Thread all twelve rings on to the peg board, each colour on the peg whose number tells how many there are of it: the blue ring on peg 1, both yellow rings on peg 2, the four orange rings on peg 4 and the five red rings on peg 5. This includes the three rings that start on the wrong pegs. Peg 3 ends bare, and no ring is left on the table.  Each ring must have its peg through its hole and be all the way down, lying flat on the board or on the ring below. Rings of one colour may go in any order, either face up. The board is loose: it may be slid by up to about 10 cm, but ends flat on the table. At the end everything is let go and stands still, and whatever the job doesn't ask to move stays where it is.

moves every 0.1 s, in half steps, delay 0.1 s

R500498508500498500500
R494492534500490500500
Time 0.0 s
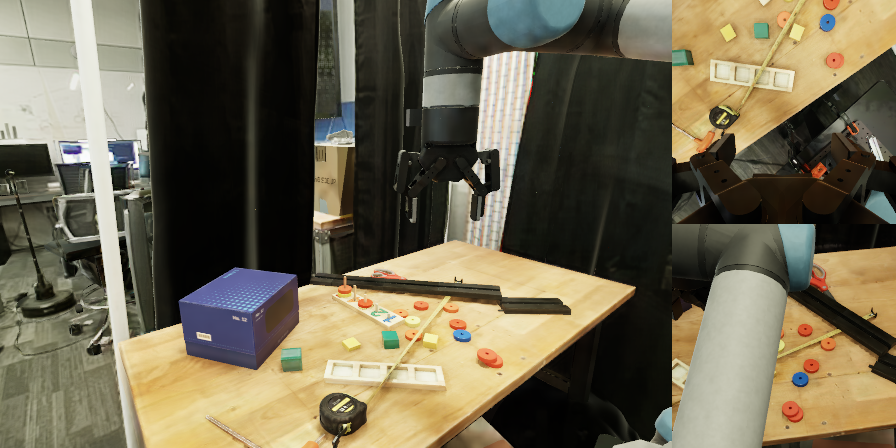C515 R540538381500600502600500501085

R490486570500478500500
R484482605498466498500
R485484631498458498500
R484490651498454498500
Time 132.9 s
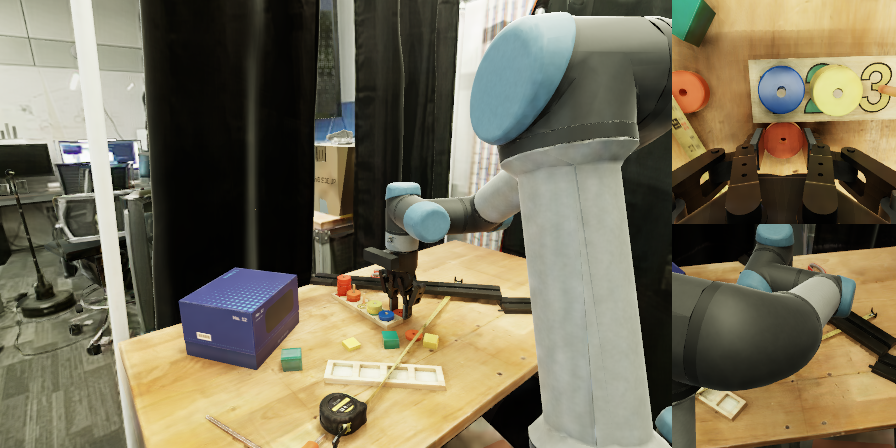C515 R537611451500600500442500581033

R500454502
R500436502
R500448502
R500470502
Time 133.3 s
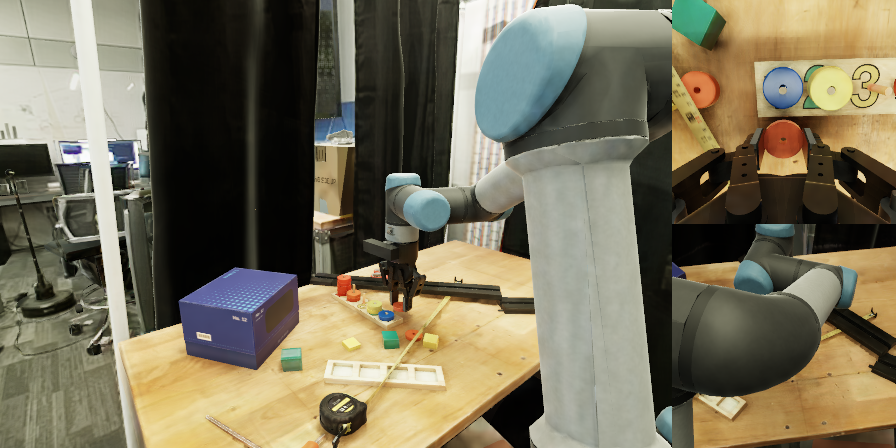C515 R537605451500600499442501581033

R500486502
R500488502
R500490502
R500494502
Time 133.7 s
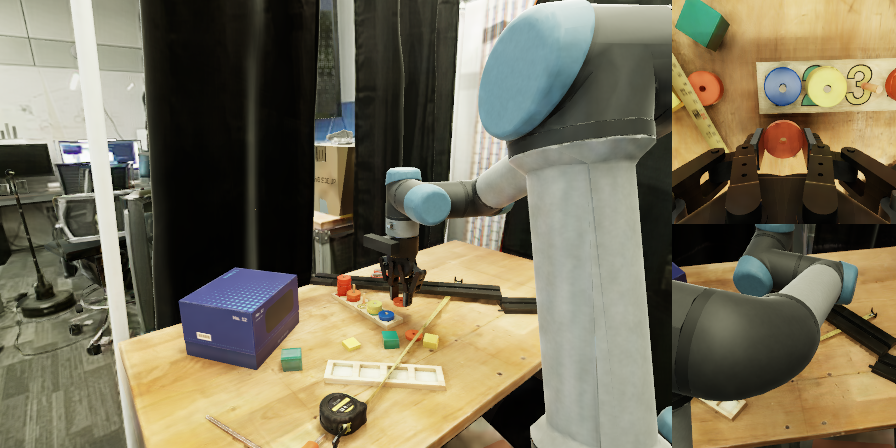C515 R537603451500600500442500581033

R500496502
hold
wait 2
R496498504502508500490
R489498509502516502490
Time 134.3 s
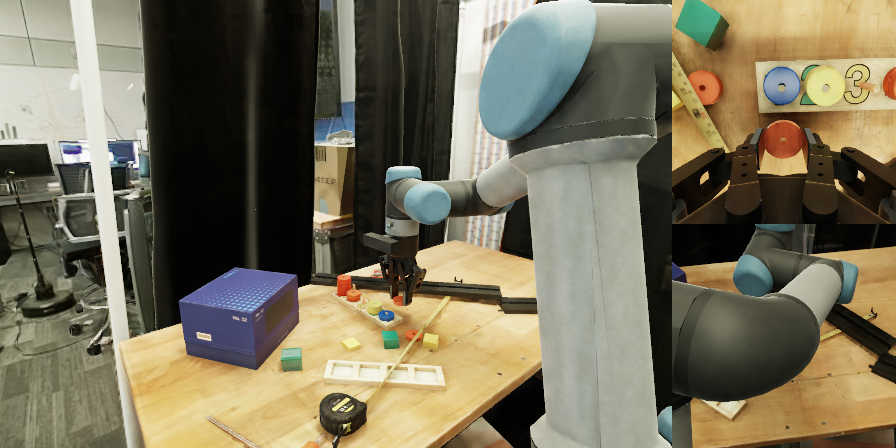C515 R537602451500600500442500582033

R481496513504526506490
R475498517504532508490
R469500518505538510490
R465502522503542510490
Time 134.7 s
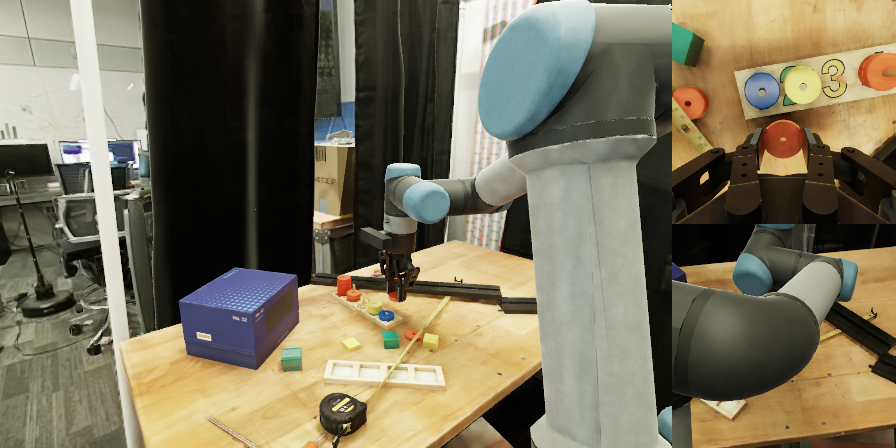C515 R534600454496600504457495590033

R461502524503548512490
R459504526501550514490
R457502526501554516490
R457502526501554518490
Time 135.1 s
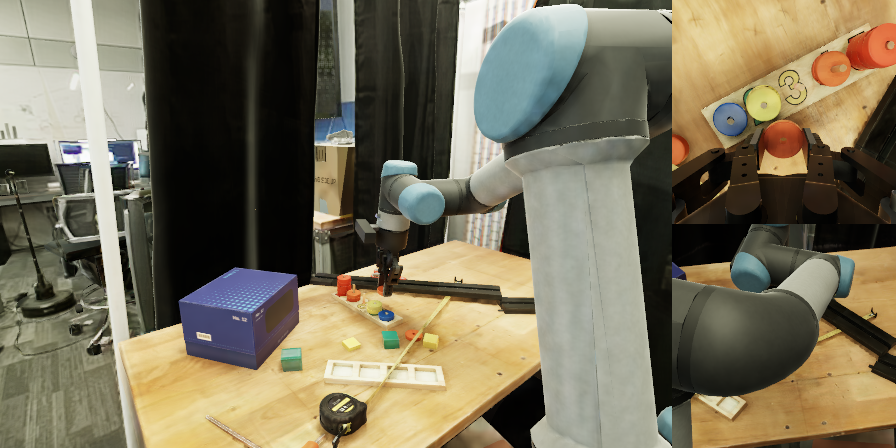C515 R528599459490599509487490599033

R455502524499554518490
R455502524499552520490
R455502522497550520490
R459502520497548520490
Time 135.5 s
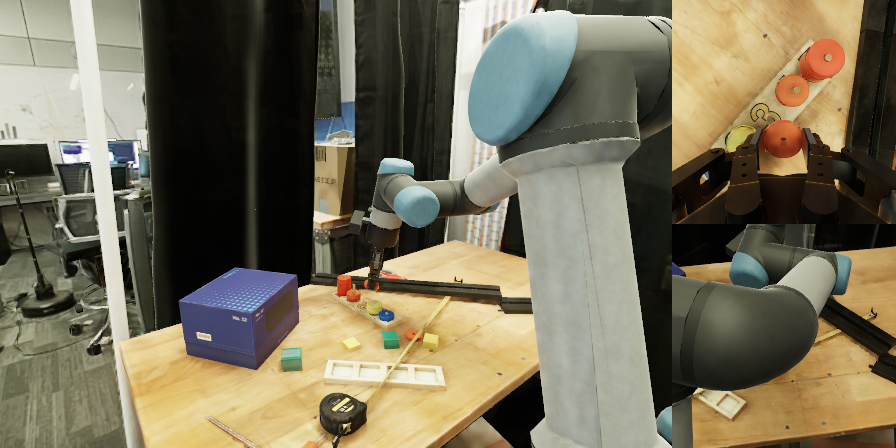C515 R520596463482597515522489597033

R461502518495544518490
R465504516493540516490
R469504514493532514490
R473506511493526512490
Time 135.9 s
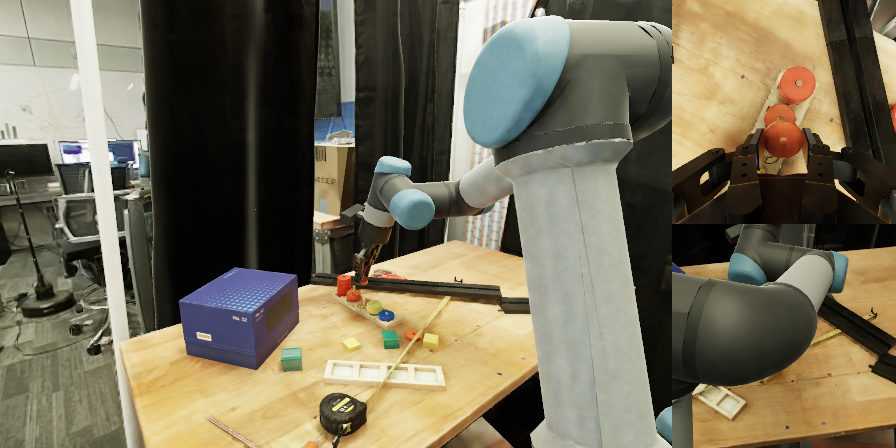C515 R514594467476595519549495587033

R480508507495520510490
R486512503496512506490
R492514500498504502490
R494516498
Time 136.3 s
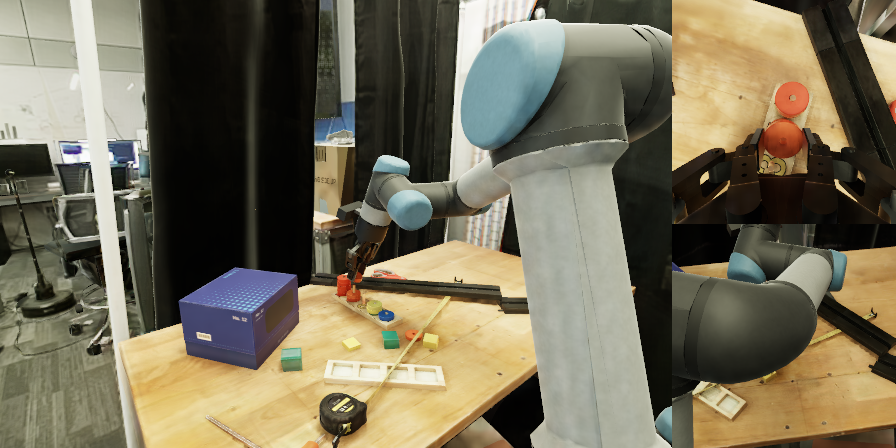C515 R511593469473594521559499581033

R496516498
R496516498
R496516496
R498510498
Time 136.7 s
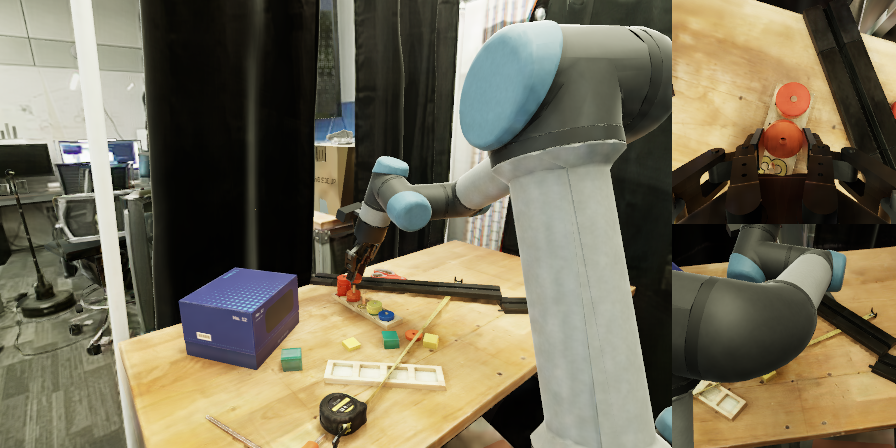C515 R511594469473594521559499581033

R500506498
R500504500
hold
hold
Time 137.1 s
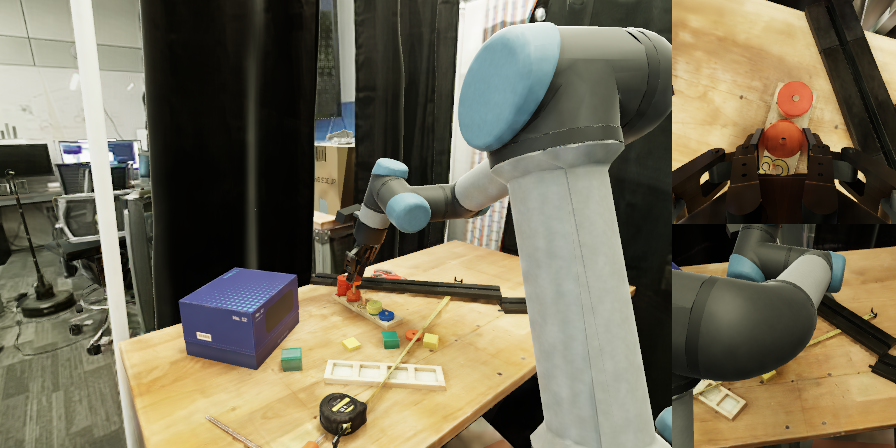C515 R511595468473594520559500581033

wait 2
R500508500
R500516498
R500516498
R500510498
R500506500
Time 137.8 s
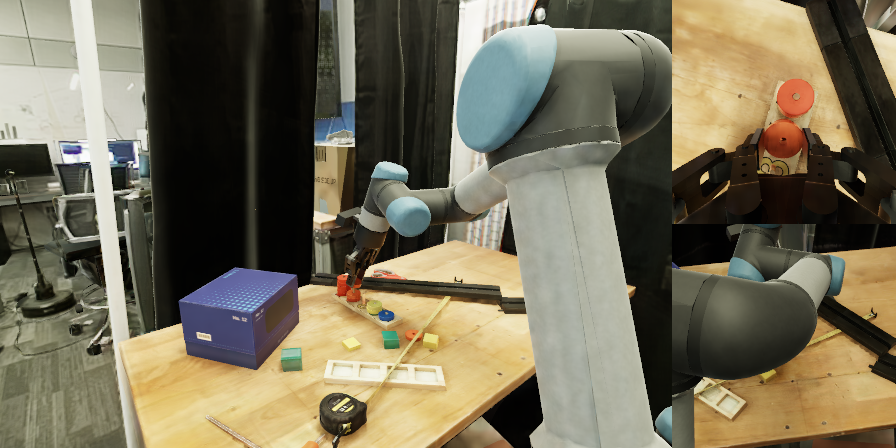C515 R511597468473594520559500581033

R500504500
R500504498
hold
R500504498
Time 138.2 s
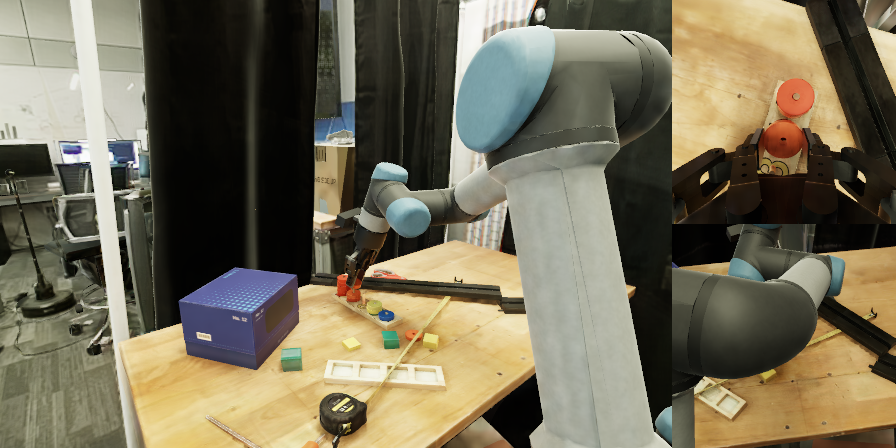C515 R511597468473594520559500581033

hold
R500504500
R500504500
R498504500
R498506500
R498506500
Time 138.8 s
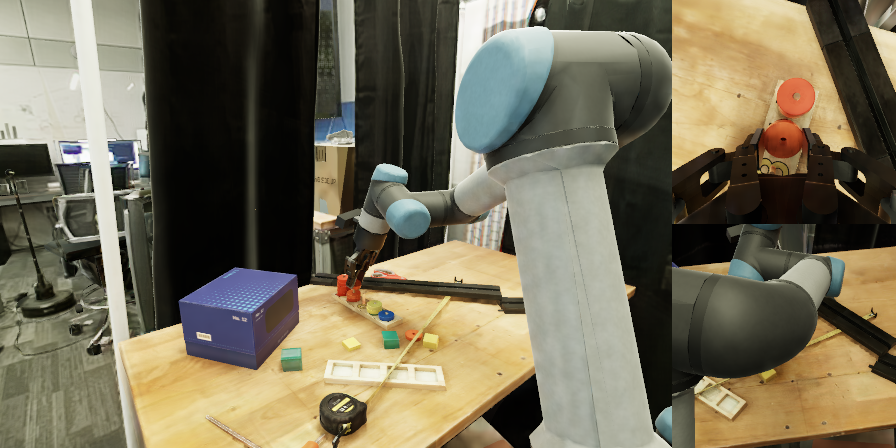C515 R510598468473594520559500581033

R500506500
R500504500498500498490
R498504500491500489490
R498504502485500481490
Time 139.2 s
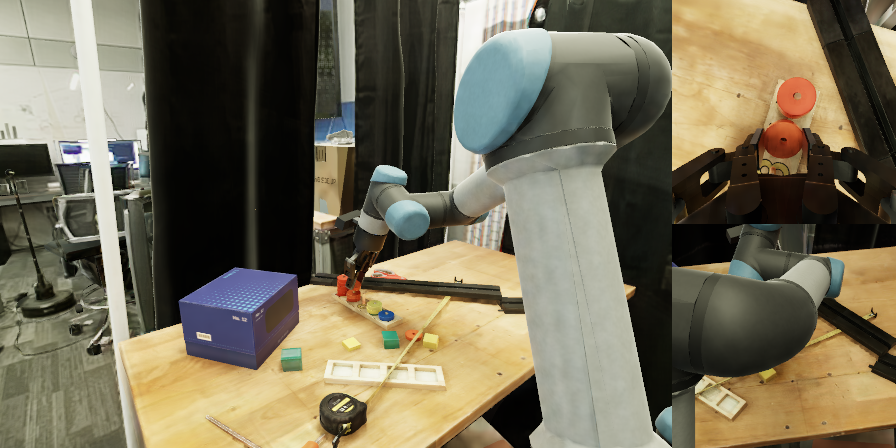C515 R510599468474595519559500581033

R498504502481500475490
R498504504480502471490
R496502504478502469490
R496502504478500469490
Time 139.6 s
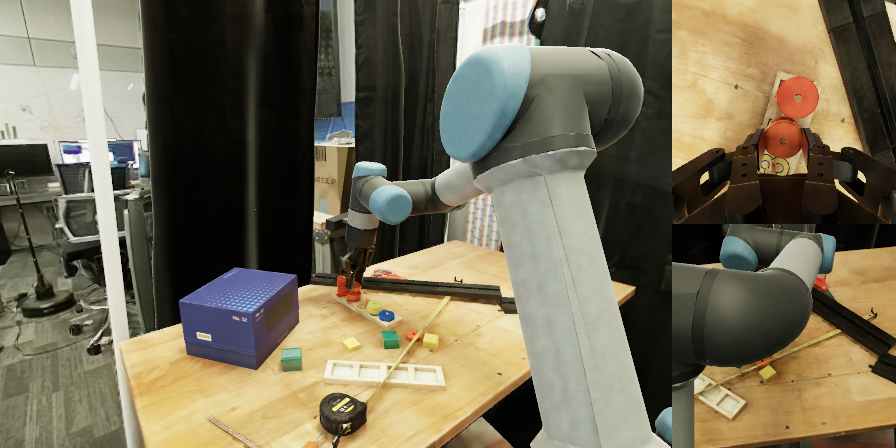C515 R510600469489599507559500581033

R498506502487500481490
R500510502496500492490
R500512500
R500510500
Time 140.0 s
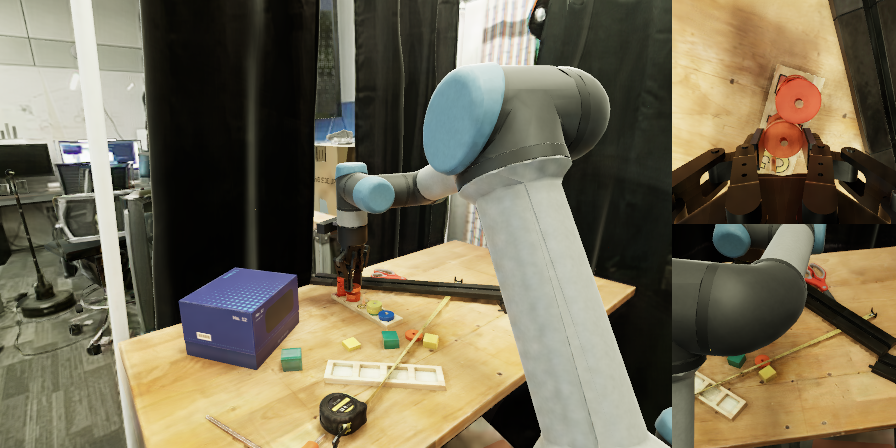C515 R510601469500600500559500581033

R500508500
R500508500
R500506500498500500514
R502504498498500500514
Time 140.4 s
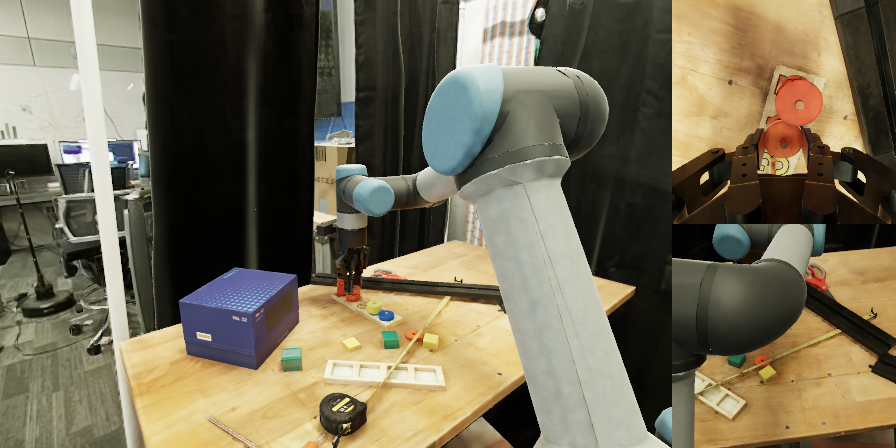C515 R510602469500600500559500581033

R502500498500500500514
R502498500500500500505
R500488502
R500478502
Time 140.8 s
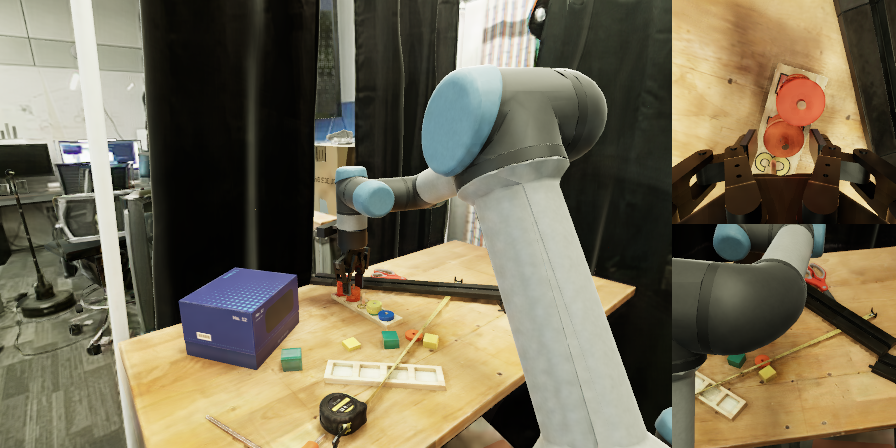C515 R510603469501600499559500581047

R500474502
R500476502
R500480502
R500484502
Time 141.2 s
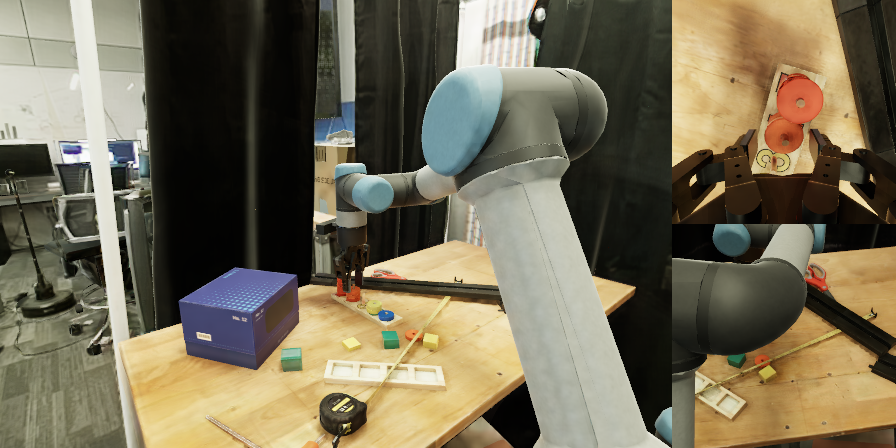C515 R510601469501600498559501581047

R500484502
R500484502
R500484502
R500488502
R500492502
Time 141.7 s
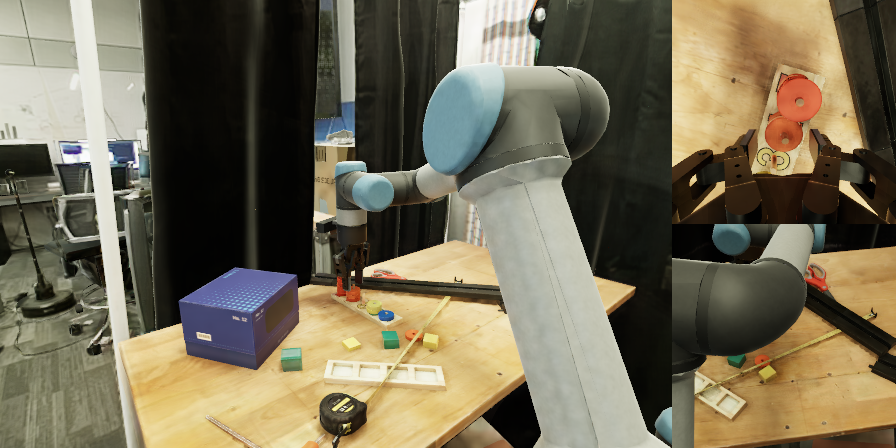C515 R510600469501600499559500581047

R500494500
hold
hold
hold
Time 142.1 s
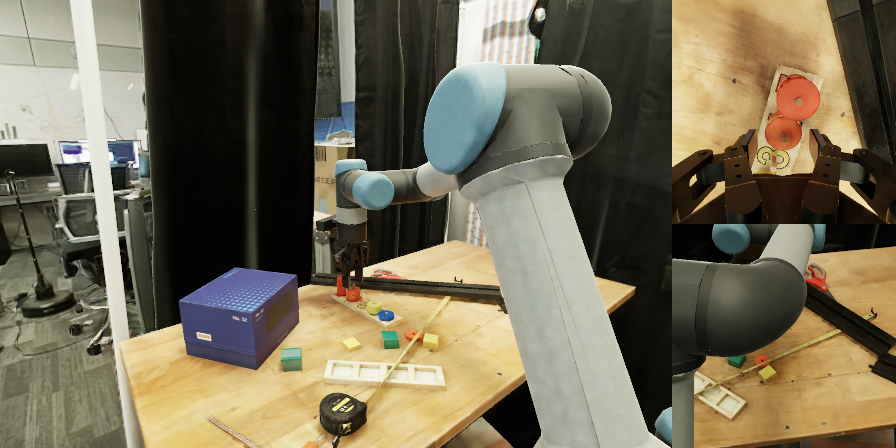C515 R510599469500600500559500581047

hold
R508500492
R528498471500498500500
R555498441500494500500
R579498410500492500500
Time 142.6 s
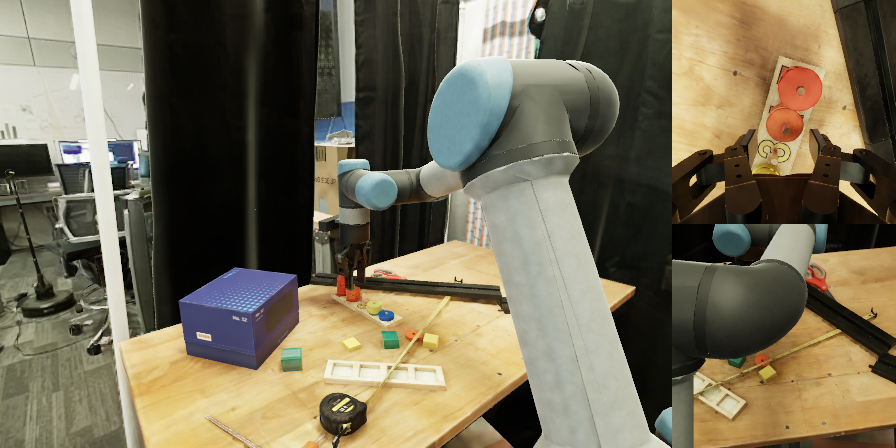C515 R512599466500600500558500581047

R592504387500492500500
R597510373500492500500
R591518369502490500500
R579522376500490500500
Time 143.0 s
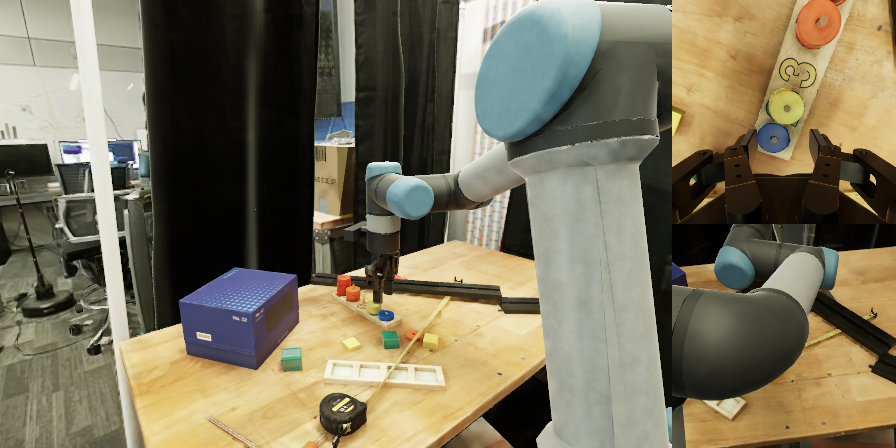C515 R529600445500600500554500584047

R560522397500492500500
R538516434
R518510469
R506504492
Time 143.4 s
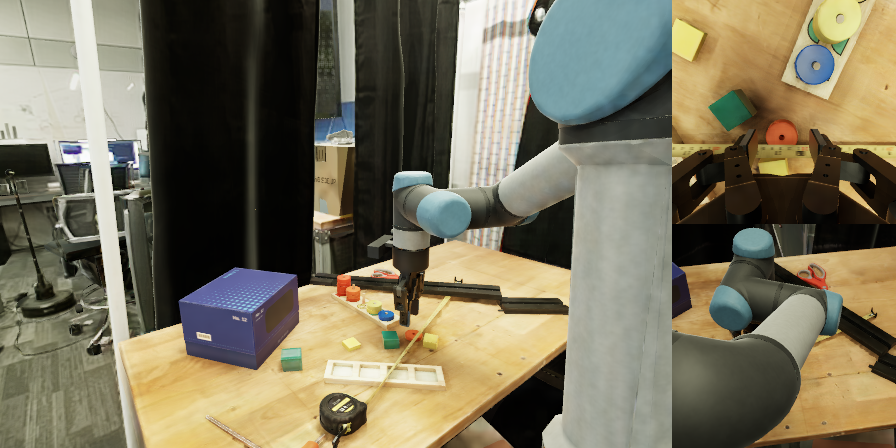C515 R538603428500600500551500586047

hold
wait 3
R500506500500506500500
R500510500500512500500
R500512500500510500500
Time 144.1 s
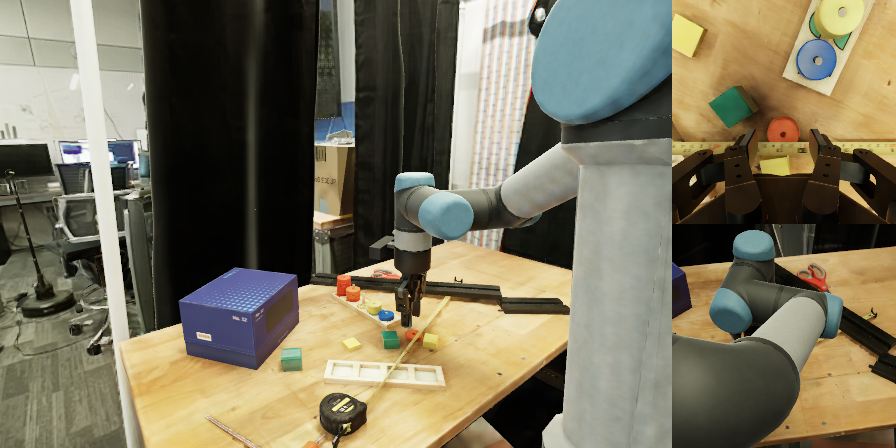C515 R539603428500600500552500585047

R500514498
R500514498
R500512498
R500518498
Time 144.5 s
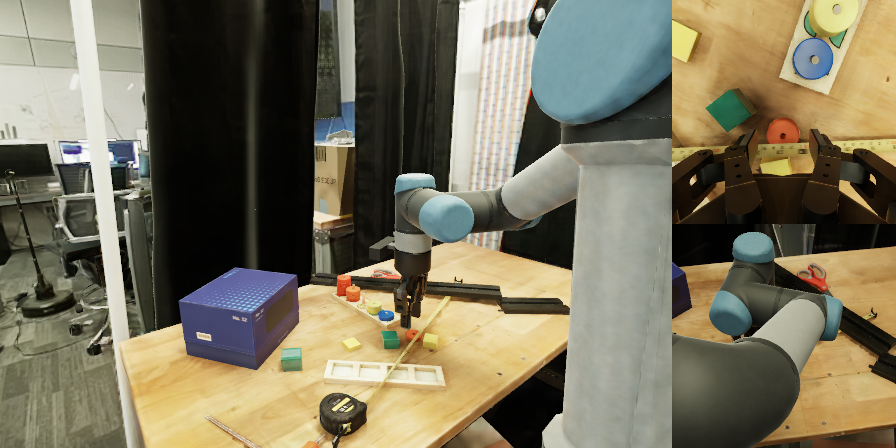C515 R539604428500600501555499584047

R500526498
R500532498
R500534498
R500534498
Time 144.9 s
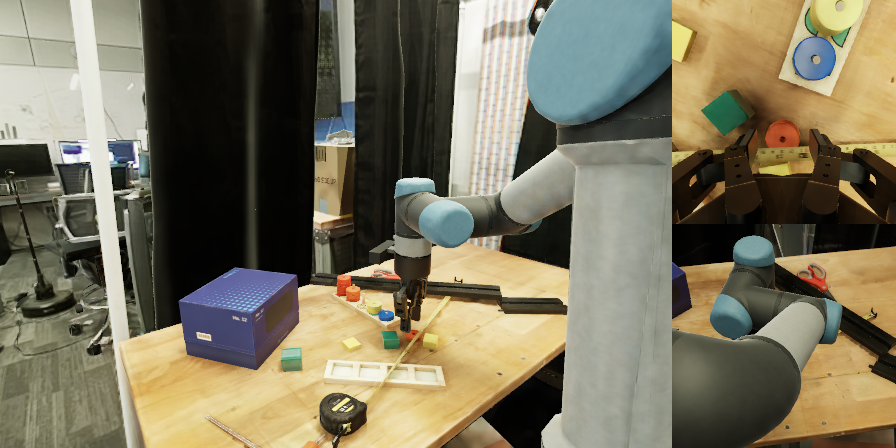C515 R539606428500600501555499584047

R500534498
R500524498
R500518496
R500514496
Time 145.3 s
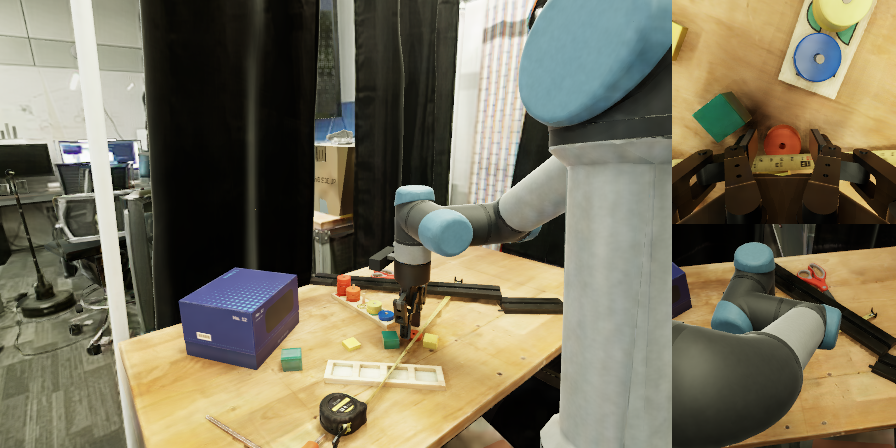C515 R539610428500600501555499584047

R500514496
R500512498
R500510498498500500470
R500508498498500500470
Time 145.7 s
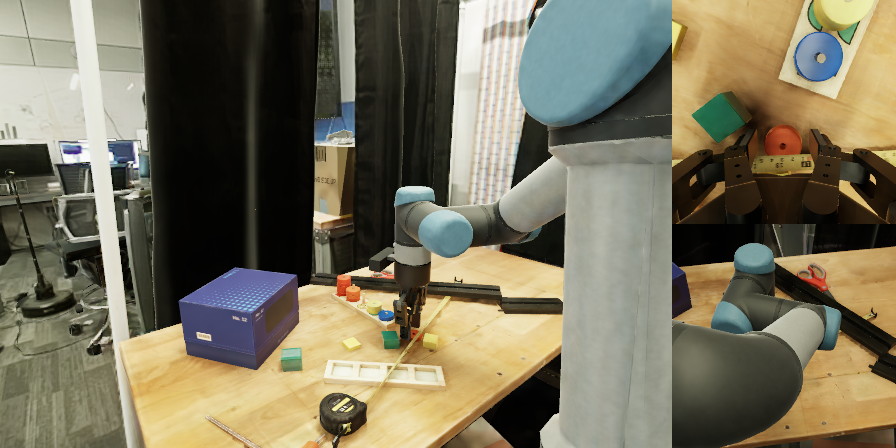C515 R539610428500600501555499584046

R500506498498500500473
R502498496498500500484
R496500506500500500483
R500500500500500500483
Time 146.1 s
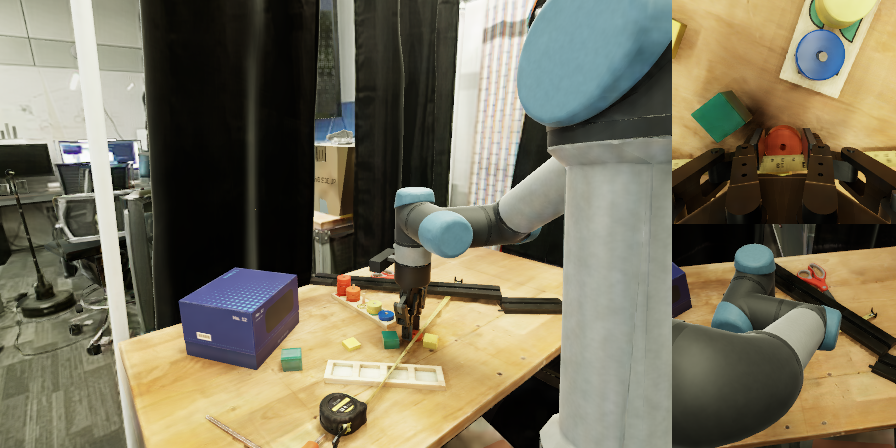C515 R539610428500600500555500584034

R500500500
hold
hold
hold
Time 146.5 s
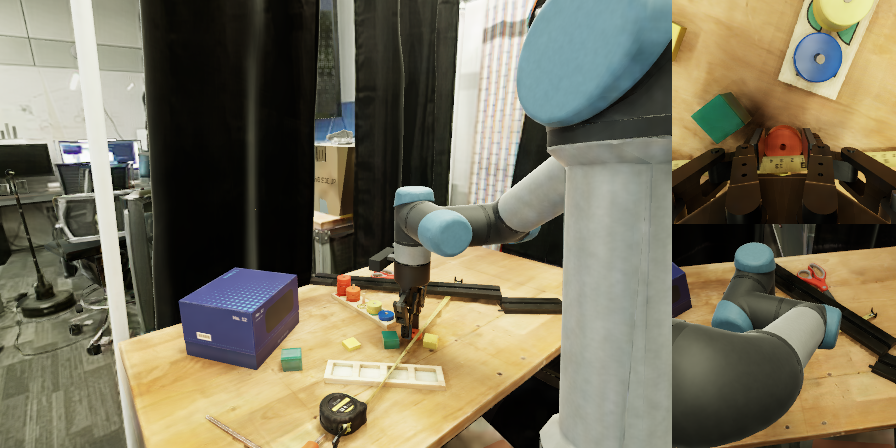C515 R539610428500600500555500584033

hold
R496500502
R492500506
R487500511
R485502513
R489502509
